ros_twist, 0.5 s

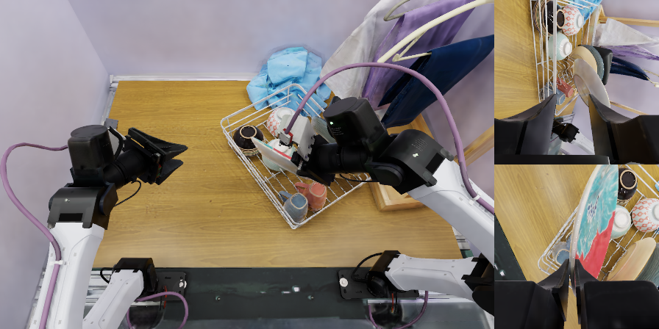R 202 -78 277, 35 61 -71, 92 -35 16, 6. L 245 196 277, 75 -47 -47, 33 -35 88, 41. Camera -111 42 853, 49 -1 -87, -1 -100 0

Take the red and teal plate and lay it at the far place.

right_twist: {linear: {x: 0.039, y: 0.072, z: -0.017}, angular: {x: -0.23, y: -0.54, z: 0.42}}
right_gripper: {position: 0.000}
left_twist: {linear: {x: 0.004, y: -0.003, z: -0.004}, angular: {x: -0.03, y: 0.04, z: 0.00}}
left_gripper: {position: 0.040}
